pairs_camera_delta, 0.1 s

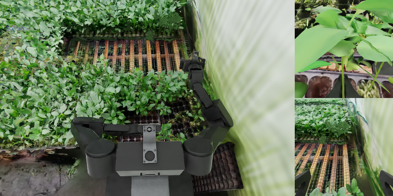R 267 -244 1105, -1 -72 70, 100 -2 0, 99. L 65 230 1192, 87 17 47, 13 83 -54, 3. Camera 1218, -1 -53 -85

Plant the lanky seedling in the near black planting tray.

R: rotation rx=-0.1 ry=+0.0 rz=+0.1 | L: position x=+2 y=+0 z=+3 rotation rx=-0.3 ry=-0.2 rz=+0.1 grip=-3
